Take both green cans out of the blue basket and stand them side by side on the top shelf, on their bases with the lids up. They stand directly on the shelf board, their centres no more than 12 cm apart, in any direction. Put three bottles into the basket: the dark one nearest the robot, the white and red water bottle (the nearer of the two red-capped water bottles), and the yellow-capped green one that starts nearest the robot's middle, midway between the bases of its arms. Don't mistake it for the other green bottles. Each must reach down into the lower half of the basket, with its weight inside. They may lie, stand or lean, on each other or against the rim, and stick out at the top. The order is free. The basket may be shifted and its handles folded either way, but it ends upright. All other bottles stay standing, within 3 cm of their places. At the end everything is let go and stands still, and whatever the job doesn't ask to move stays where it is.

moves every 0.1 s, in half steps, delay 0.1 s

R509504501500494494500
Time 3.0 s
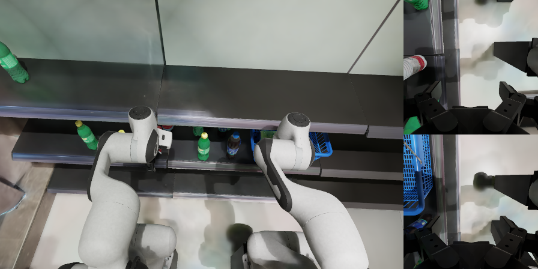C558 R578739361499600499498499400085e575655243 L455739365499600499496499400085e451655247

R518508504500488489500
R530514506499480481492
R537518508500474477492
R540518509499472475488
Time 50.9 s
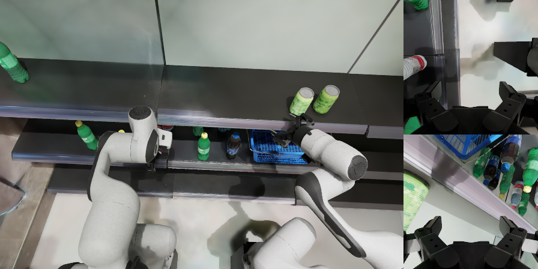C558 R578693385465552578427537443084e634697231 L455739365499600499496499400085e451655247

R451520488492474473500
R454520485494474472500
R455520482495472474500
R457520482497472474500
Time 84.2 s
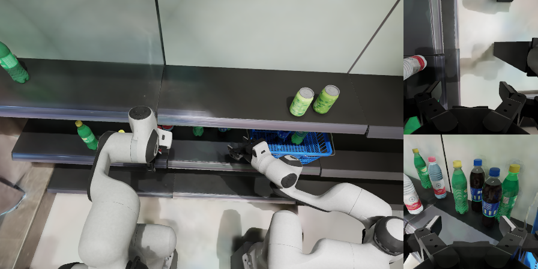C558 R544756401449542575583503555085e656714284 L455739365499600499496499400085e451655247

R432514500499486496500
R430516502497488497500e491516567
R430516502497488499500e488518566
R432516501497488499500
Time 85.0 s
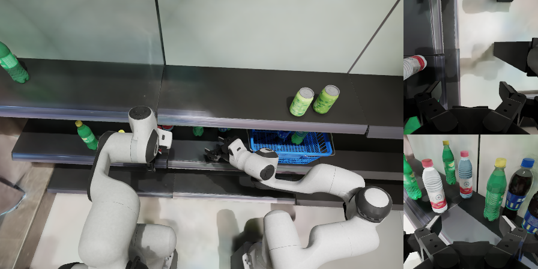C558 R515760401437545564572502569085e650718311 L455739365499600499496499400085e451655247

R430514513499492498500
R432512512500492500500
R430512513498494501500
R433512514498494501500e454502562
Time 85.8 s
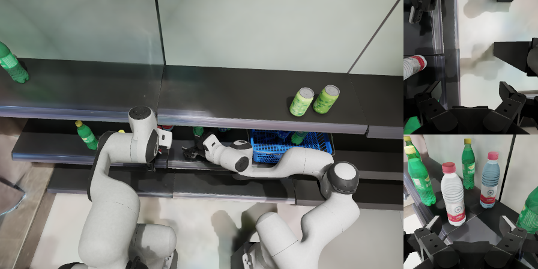C558 R487764405432546557565502576085e634722336 L455739365499600499496499400085e451655247

R434514518501498504500
R441512520e448498543
R449510517e451488535
R458504513
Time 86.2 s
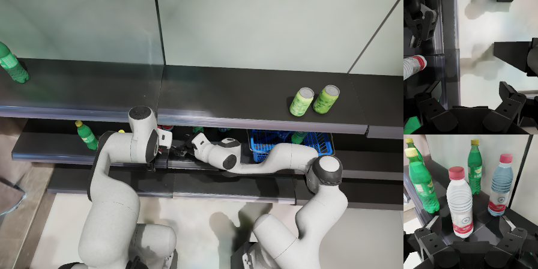C558 R474767408430544557564503577085e625726344 L455739365499600499496499400085e451655247

R477500508
R485506506501500502500
R485506506
R479506508e477486513
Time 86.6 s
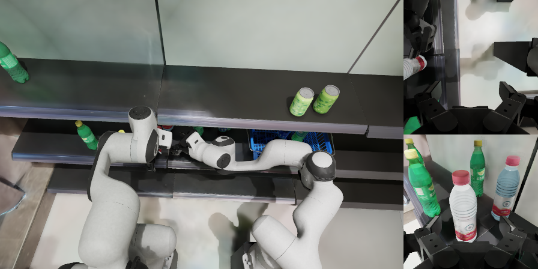C558 R469767410430544557564503577085e619724348 L455739365499600499496499400085e451655247

R479506508503502501500e473476514
R485502506
R489502504
R489506504
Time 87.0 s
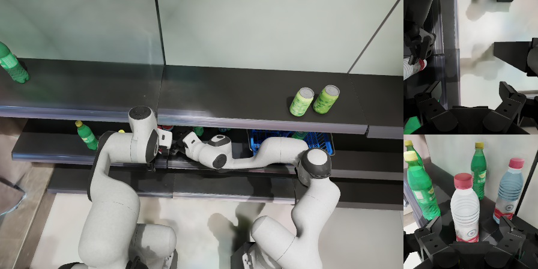C558 R465767411430542558565503576085e615723350 L455739365499600499496499400085e451655247

R487506505
R491504503
R496502501
hold
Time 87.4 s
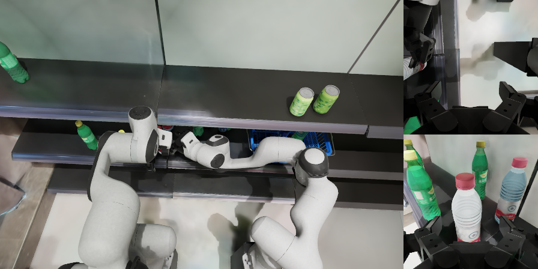C558 R463768412430543558565503576085e613724352 L455739365499600499496499400085e451655247

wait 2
R483504506
R467508514501502502500
R451512522
R450516525502502499500e444500523
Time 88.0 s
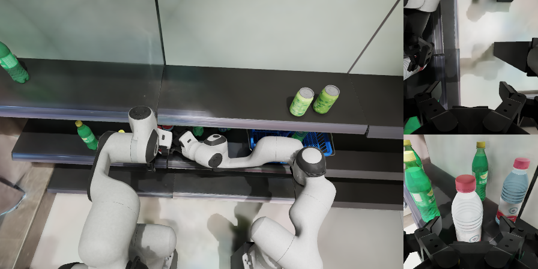C558 R460769414431542558565503576085e610724353 L455739365499600499496499400085e451655247

R460516530502502495500e447484519
R467514531502504495500
R472512523499502496500
R478516516498500494500
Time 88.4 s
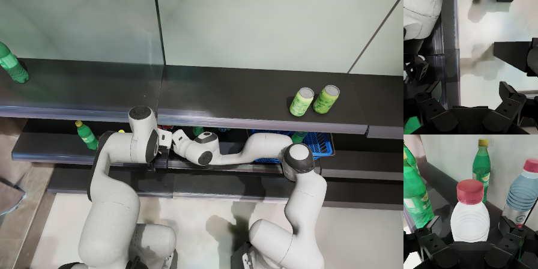C558 R451772419433543560567501574085e601724357 L455739365499600499496499400085e451655247

R491508510499498496460
R498500505500500500460
R502500499500500500460
R502502499500500500460e496488500
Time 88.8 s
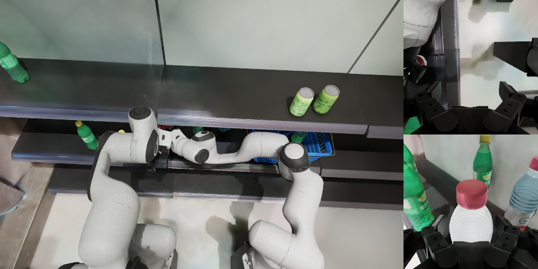C558 R449773421433545560567500574068e597724358 L455739365499600499496499400085e451655247

R500502500500500500460
R498502501500500500460
R498502501500500500460
R498502501500500500460
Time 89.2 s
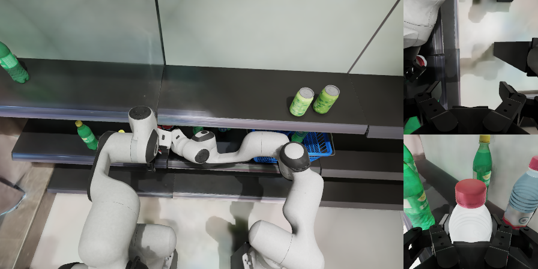C558 R450773421433545560567500574058e597723358 L455739365499600499496499400085e451655247

R496492501501500504490
R496482501503498509490
R502468499502498516490
R509456497501496519490
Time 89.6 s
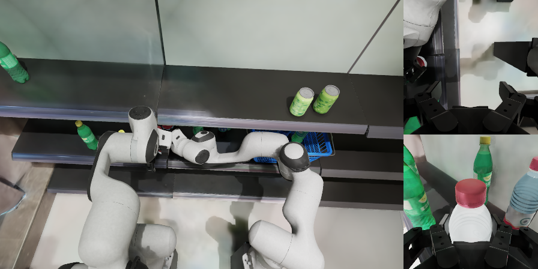C558 R449773421432542560566502575058e598724358 L455739365499600499496499400085e451655247

R523458492497498516490
R525470487496498512490
R522480485497498510490
R516480490497498510490
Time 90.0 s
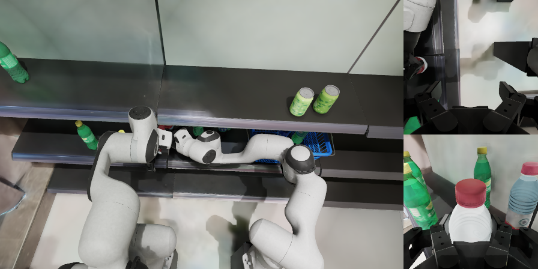C558 R453768419427537557565510576058e603728356 L455739365499600499496499400085e451655247

R513480495498500507490e515490494
R511480494500500504490e511482496
R510480492500500504490
R514482491498498505490
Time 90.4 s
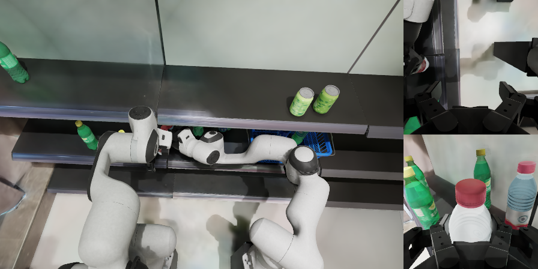C558 R455767417426536557564514576058e606728355 L455739365499600499496499400085e451655247

R516484492
R511484496
R502486499
R496486500
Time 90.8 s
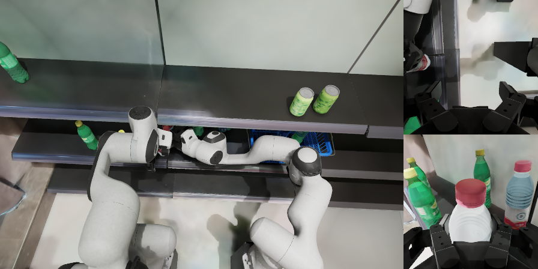C558 R458767416425535556563516576058e608727354 L455739365499600499496499400085e451655247

R498486501
R501486502
R501486502
R500490500
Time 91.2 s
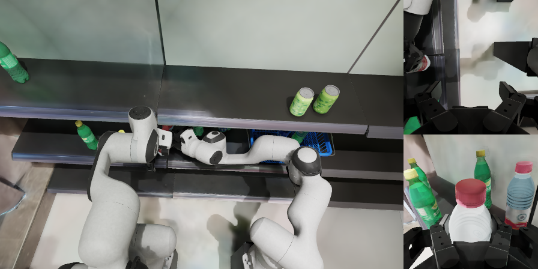C558 R457766416425535556563516576058e608727354 L455739365499600499496499400085e451655247

R499496498
hold
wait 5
R528498490492502503490
R557496481487502505490
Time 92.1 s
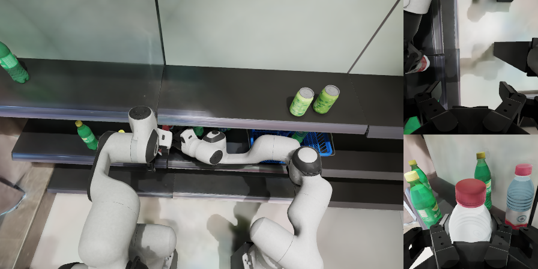C558 R458765416424535556563517576058e610727353 L455739365499600499496499400085e451655247

R574494475487502505490
R575494477489502504490
R561496475489502504490
R557496475487502505490
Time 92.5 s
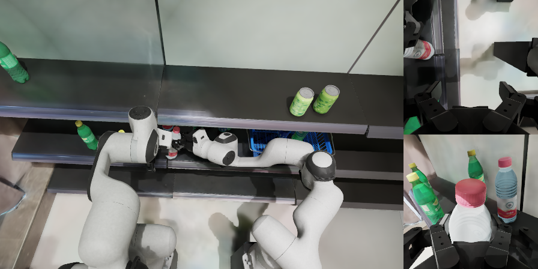C558 R471763412424537553564526573058e621724347 L455739365499600499496499400085e451655247

R566494478487502505490
R570492476489502504490
R568492477489504506490e554496450
R565492478489504506490e553506448
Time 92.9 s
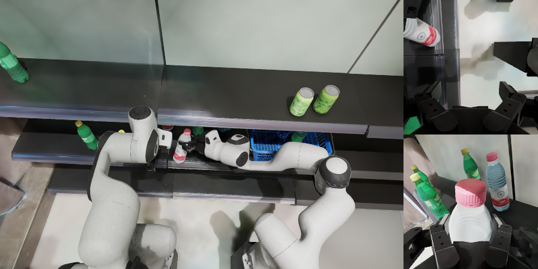C558 R485762407424539552564534569058e631721338 L455739365499600499496499400085e451655247

R565490478490504508490
R565490480492504507490
R567490480493504509490
R567490480493504511490
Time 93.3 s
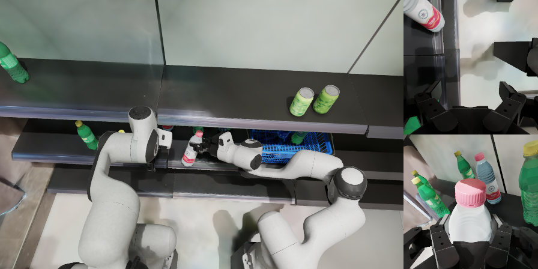C558 R498760403423538552564541565058e641721327 L455739365499600499496499400085e451655247

R566490482493504511490
R567488484495506510490
R566486482495506510490
R564484483496506512490
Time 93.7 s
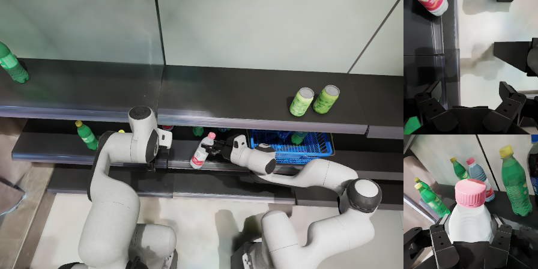C558 R512758400423535553563548561058e649720315 L455739365499600499496499400085e451655247

R567482486496506512490
R565480487497508514490
R564478487497508514490e521506435
R564476487499508513490
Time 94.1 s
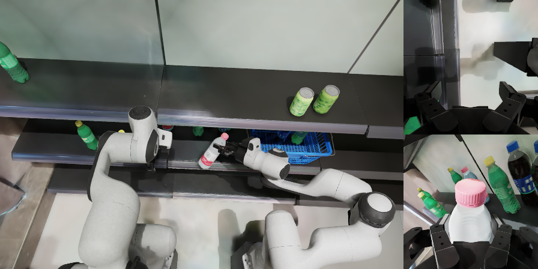C558 R526754397423530556562555556058e654719302 L455739365499600499496499400085e451655247

R564474489499508513490
R563474492499508513490
R561472492499510513490
R562472494499510515490
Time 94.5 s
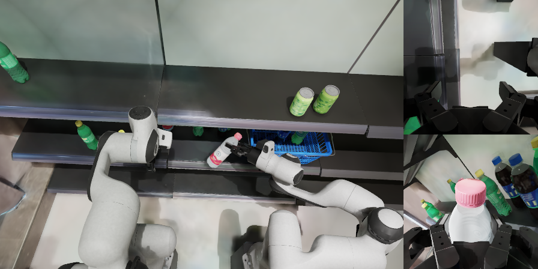C558 R540749395424523561560561552058e657719288 L455739365499600499496499400085e451655247

R562470494501510515490
R562466494501510515490
R563468498499512515490
R561466497501512515490
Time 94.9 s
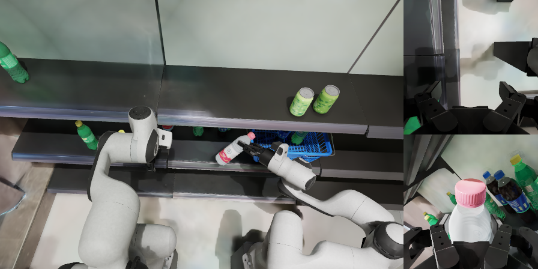C558 R553744395428517567558566547058e657720277 L455739365499600499496499400085e451655247

R561466499503512514490
R562466501503512514490
R563466503501512515490
R564468506503512514490
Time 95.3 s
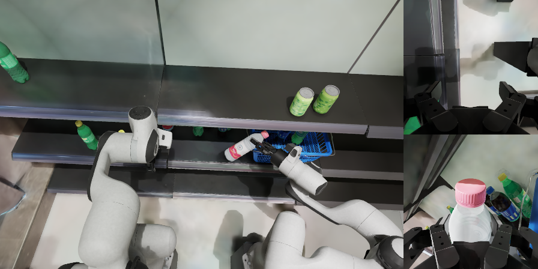C558 R566738394433510573557571543058e656721266 L455739365499600499496499400085e451655247

R564470506505512513490
R564472506505512513490
R565476510504514511490
R568480511505514509490
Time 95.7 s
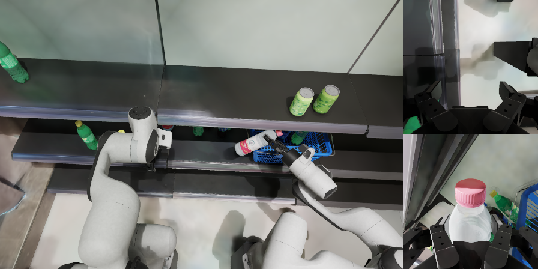C558 R580733396439503579555574539058e655723259 L455739365499600499496499400085e451655247

R567480514507514508490
R564490519508514504490
R565500525506514498490e499514496
R563508528505512496490e500510500
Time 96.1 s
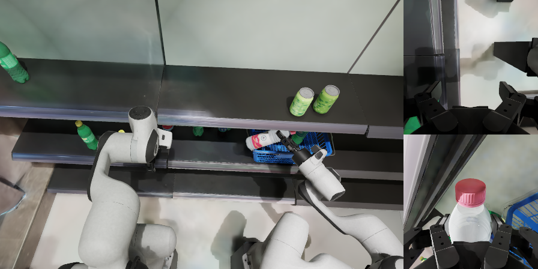C558 R594730399448498586557573536058e654726255 L455739365499600499496499400085e451655247

R556518531505512490490
R549530535503510484490
R544536539503510484490
R531542538499508481490
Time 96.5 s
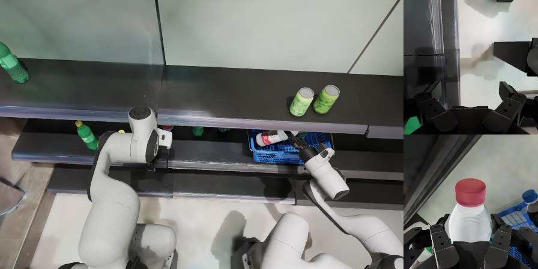C558 R606735405456502590568566532058e654728256 L455739365499600499496499400085e451655247

R521550539497508475490
R504556539492506471490
R496554540492504471490
R484554542488504468490
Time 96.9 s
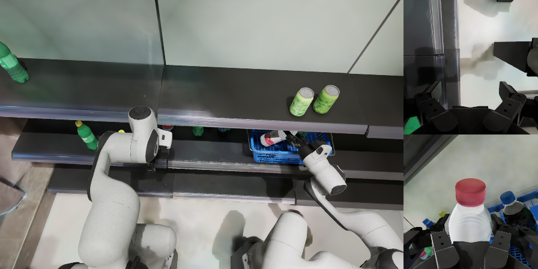C558 R610746412463513592581552526058e656729260 L455739365499600499496499400085e451655247

R477552542488504468490
R470544547488506468490e506498538
R467536548488506468490e506494545
R465532551488508468490
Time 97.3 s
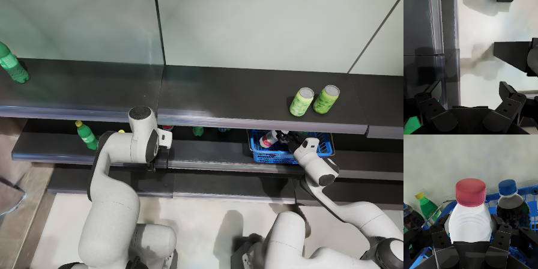C558 R605757421471529591593533519058e657726268 L455739365499600499496499400085e451655247

R464528552488508468490
R470528552492510471490
R474522546494508477490
R486518533497506486490
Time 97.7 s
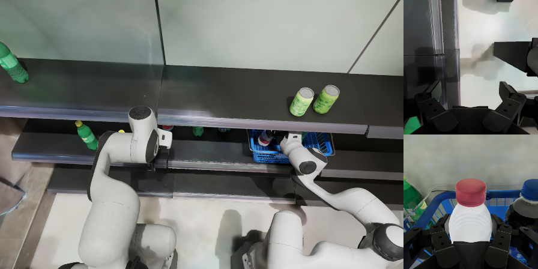C558 R598763431484541590599512512058e657723279 L455739365499600499496499400085e451655247

R496518523498506490490
R499518520500506489490
R494520517499506492490e497494527
R489516517500504496490e497492527
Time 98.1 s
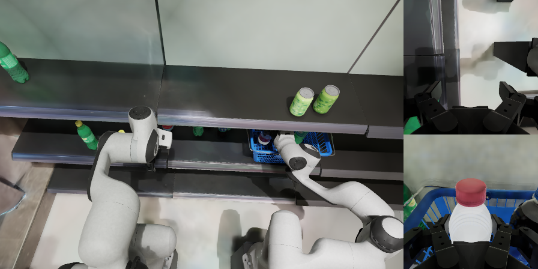C558 R597767436492544589600504508058e657723285 L455739365499600499496499400085e451655247

R496508512
R502508506501502497490
R501512502501502497490
R501516502500502496490
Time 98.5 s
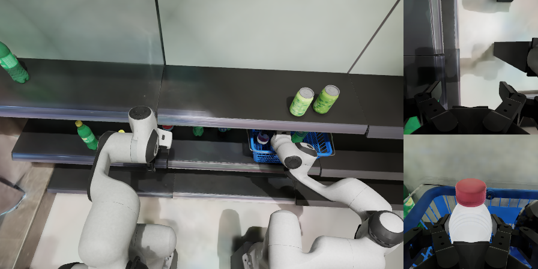C558 R596769438494544590600501506058e657722289 L455739365499600499496499400085e451655247

R497514503
R497510503
R500506504
R501502504500502500527e500494504
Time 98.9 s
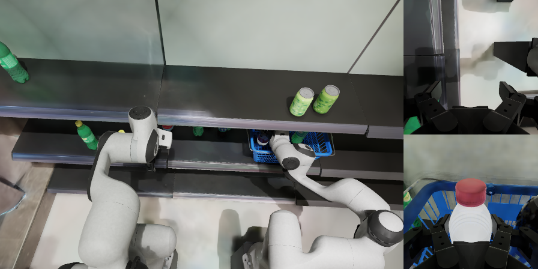C558 R595772438495544589600500506058e657723289 L455739365499600499496499400085e451655247

R501502504500502500527e498492505
R499500503500502500527
R501502502500500500521
R502510499500500500512
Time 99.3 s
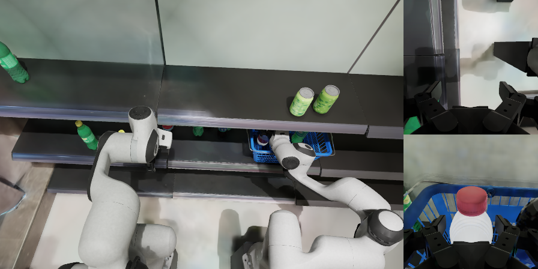C558 R596771438496544590600500505076e657722289 L455739365499600499496499400085e451655247

R500508500
hold
hold
hold
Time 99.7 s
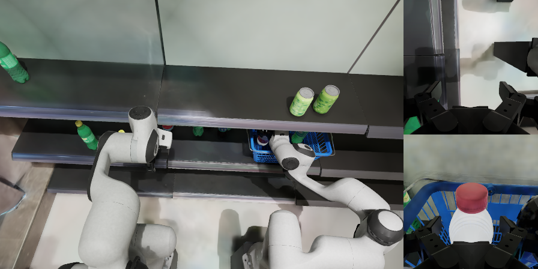C558 R596772438496544590600500505085e657723289 L455739365499600499496499400085e451655247

hold
R501490480
R503480461
R505468438
R507468433497500499500
R502472442
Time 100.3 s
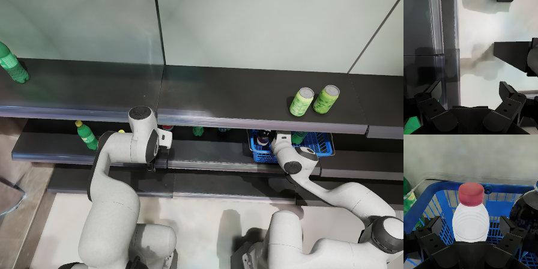C558 R596768430496544590600500505085e657719282 L455739365499600499496499400085e451655247

R500484466
R501488474e499506468
R501490474e501514468
R500488470
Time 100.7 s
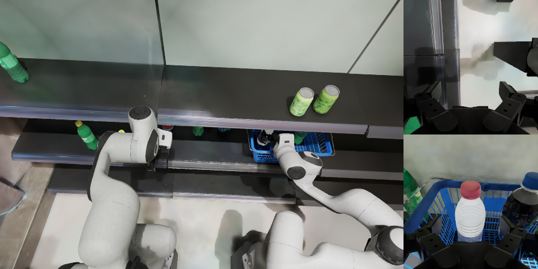C558 R596764423495545589600500505085e656715274 L455739365499600499496499400085e451655247

R503488473
R500492483
R499492485
R499494485
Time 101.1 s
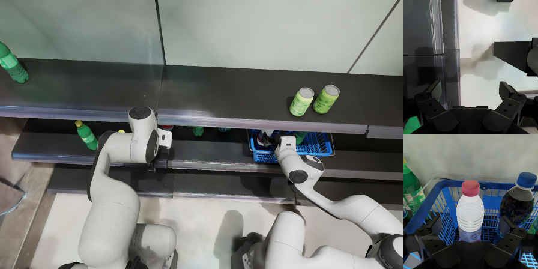C558 R597763419496544589600499505085e656716269 L455739365499600499496499400085e451655247

R502492482e497508475
R502494482e497510475
R500496489
R500498496
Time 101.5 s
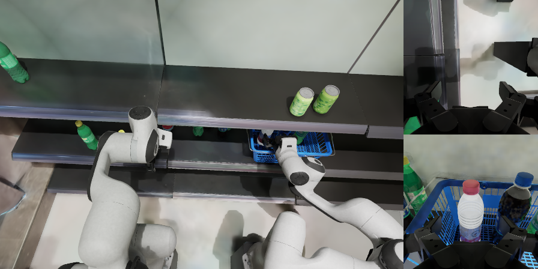C558 R597761416495544589600500505085e656717266 L455739365499600499496499400085e451655247

hold
hold
hold
hold
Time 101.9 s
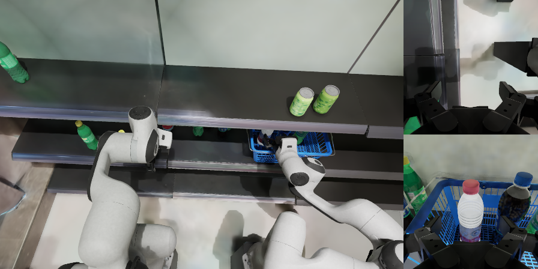C558 R597761416495544589600500505085e656717265 L455739365499600499496499400085e451655247

hold
hold
hold
hold
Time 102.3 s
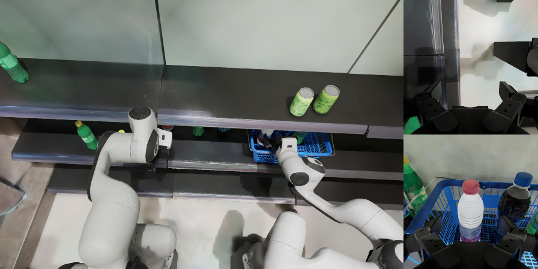C558 R597761416495545589600500505085e656717265 L455739365499600499496499400085e451655247

hold
hold
hold
hold
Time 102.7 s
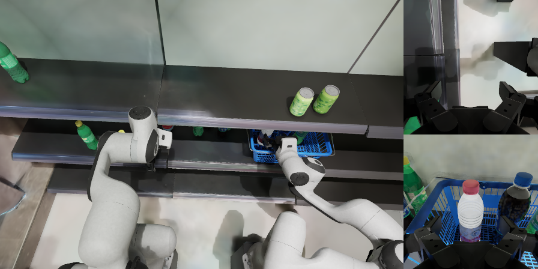C558 R597761416495545589600500505085e656717265 L455739365499600499496499400085e451655247

done
